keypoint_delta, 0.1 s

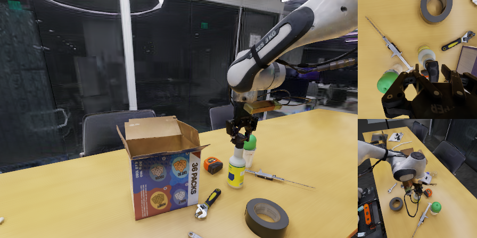R 253 311 654, 3 100 -2, -93 2 -37, 62. Camera 529, 0 31 95, 100 1 0

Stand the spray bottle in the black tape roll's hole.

R496516501500502501490499503
